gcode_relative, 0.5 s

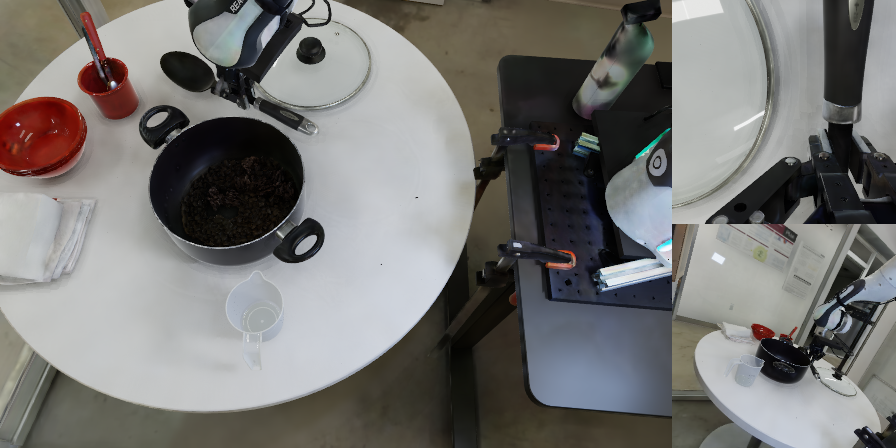R 644 -239 43, -4 0 -100, 41 91 -2, 16. Camera 431 378 775, 3 -45 -89, -100 -7 0

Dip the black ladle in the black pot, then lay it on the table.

G91 G1 X-0.1 Y-0.5 Z-9.4 A0.1 B0.0 C-0.1 S0.0
